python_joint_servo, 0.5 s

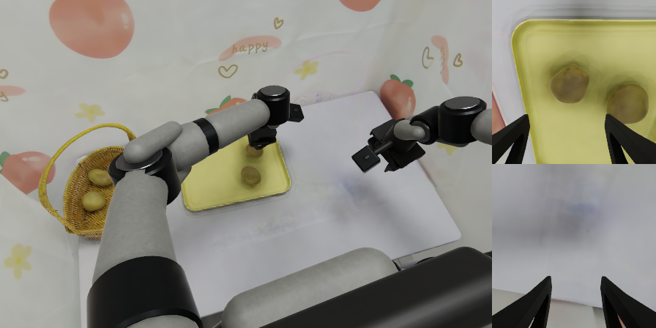R joints -97 88 -114 -113 -3 4 -53, 255 -349 158, 1 -1 -100, 98 17 1, 43. L joints -62 -4 -77 -75 -4 63 -60, 454 -106 102, 8 2 -100, -99 12 -8, 64. Camera 23 76 822, 44 -16 -88, -33 -94 0
right.servo_j([-1.693, 1.539, -1.989, -1.967, -0.055, 0.067, -0.933])
right.gripper.move(0.043)
left.servo_j([-1.086, -0.068, -1.342, -1.309, -0.077, 1.095, -1.051])
left.gripper.move(0.064)

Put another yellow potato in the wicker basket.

right.servo_j([-1.695, 1.540, -1.990, -1.974, -0.055, 0.068, -0.930])
right.gripper.move(0.045)
left.servo_j([-0.965, -0.115, -1.386, -1.123, -0.178, 0.854, -1.027])
left.gripper.move(0.066)
